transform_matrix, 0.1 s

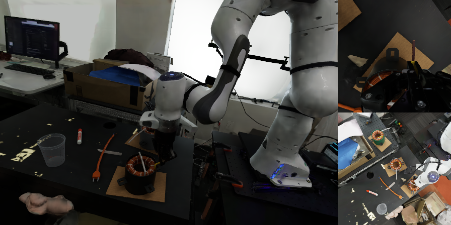R 430 90 118, -5 -7 -100, -71 70 -1, 6. Camera 406 577 572, 6 -90 -44, -98 -14 16
matrix: -0.700 -0.712 -0.053 0.430 -0.709 0.702 -0.065 0.090 0.084 -0.008 -0.996 0.118; gripper: 0.006

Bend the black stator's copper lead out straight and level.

matrix: -0.856 -0.514 -0.051 0.425 -0.513 0.858 -0.029 0.095 0.058 0.001 -0.998 0.119; gripper: 0.000
